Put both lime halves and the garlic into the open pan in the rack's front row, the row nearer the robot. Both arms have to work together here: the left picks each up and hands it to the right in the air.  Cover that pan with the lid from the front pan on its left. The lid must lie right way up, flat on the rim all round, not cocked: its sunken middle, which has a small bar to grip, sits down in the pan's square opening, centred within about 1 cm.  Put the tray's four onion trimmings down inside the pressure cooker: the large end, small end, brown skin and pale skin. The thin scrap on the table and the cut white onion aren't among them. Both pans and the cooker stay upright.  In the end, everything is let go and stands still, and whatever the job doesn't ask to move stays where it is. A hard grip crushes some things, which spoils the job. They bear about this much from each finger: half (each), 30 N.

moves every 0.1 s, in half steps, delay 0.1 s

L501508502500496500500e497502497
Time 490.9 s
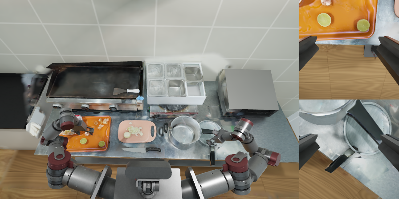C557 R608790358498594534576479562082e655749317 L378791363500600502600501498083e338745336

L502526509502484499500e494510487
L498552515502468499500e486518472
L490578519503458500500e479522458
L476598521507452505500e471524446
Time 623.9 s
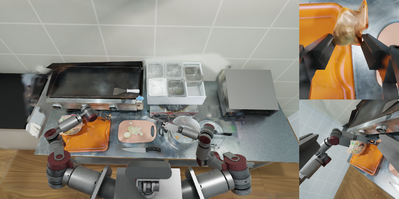C557 R492735369413518546539581543080e582779314 L409829412526595519596473502040e349744344

L713394446445466428490e573522532
L736358423436474421490e580520531
L736320405427486417490e586518528
L715286393426498416490e589516523
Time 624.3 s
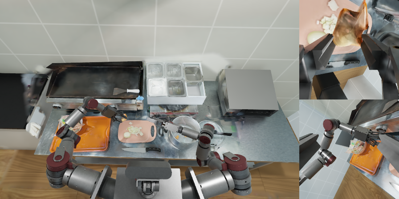C557 R492735369413518546539581543080e582779314 L454801398572569490566438543040e363748350

L683260390427508417490e588514518
L636256397430518423490e584510514
L589270411439522431490e577506509
L551302431451522442490e564506503
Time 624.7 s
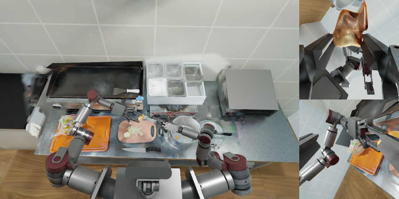C557 R492735369413518546539581543080e582779314 L483752377592508461535439571040e379750353

L523354453465518457490e548504500
L509414474479512473490e530502501
L504466489492506491490e511500501
L502492496
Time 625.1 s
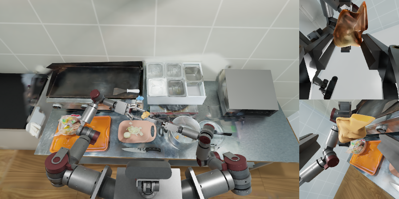C557 R492735369413518546539581543080e582779314 L486732371587482454530446579040e386751353

hold
hold
hold
R482500513e492498499
R448506538e476494500
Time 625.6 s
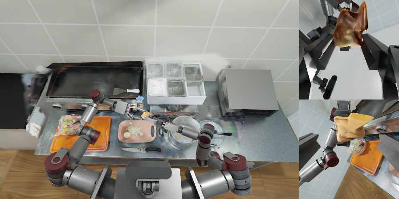C557 R491735370413518546539582542080e581779314 L486732371587482454530446579040e387750353

R438510541e473494500
R466506519e487498498
R491498502
hold
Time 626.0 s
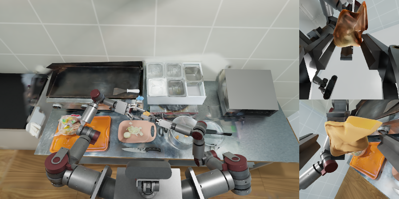C557 R483737375413519545539582542080e578778314 L486732371587482454530446579040e387750353

hold
hold
hold
R500500500501500502460
R500500500501500502460
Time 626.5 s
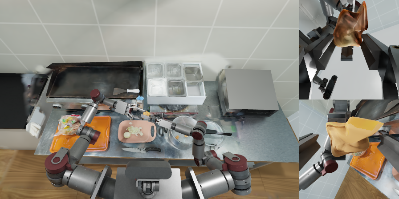C557 R483736376413518546539582543070e577778314 L486732371587482454530446579040e387750353

R500502500498500501460
R500500500500500500460
R500500500500500500460e507500505
R500498500500500500460
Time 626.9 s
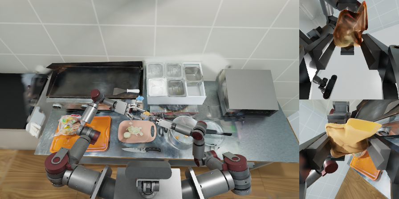C557 R483736376413518546539582542048e578778314 L486732371587482454530446579039e387750353

R500500500500500500460
hold
hold
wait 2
L500500500500500500529
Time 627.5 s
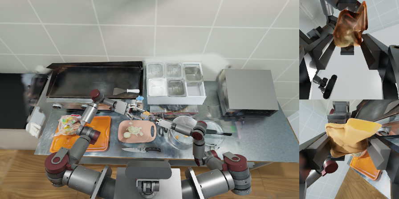C557 R483736376413518546539582543048e578778314 L486732371587482454530446579039e387750353

L500500500499500498529
L500500500500500500522
L500500500500500500505
hold
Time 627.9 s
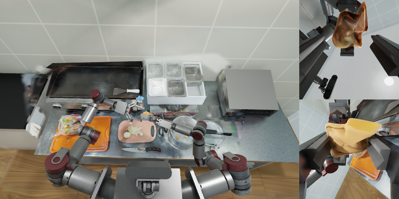C557 R483736375413518546539582543048e579778315 L486732371587482454530446578067e387751353

hold
R508526506499500493490e510500505
R535592525496498471490e535498522
R586668547492496446490e571494541
R649716558485494428490e603486553
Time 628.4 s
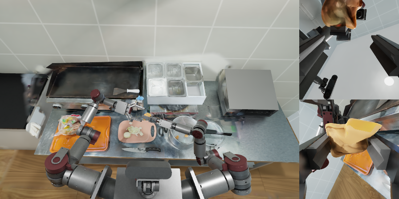C557 R490755379417536543553574541048e587777318 L486732371587482454530446578067e387751353

R713726552478494421490e623476555
R761700534472494423490e634466547
R779652508468496433490e634458537
R762600483468496445490e619454526
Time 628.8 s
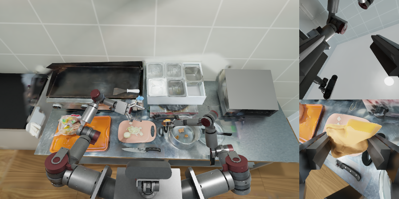C557 R539796385447581526583543535048e609772327 L486732371587482454530446579067e387751353

R710554473471498461490e593458515
R630524479482500479490e556472506
R553506494493502492490e524488503
R513500499
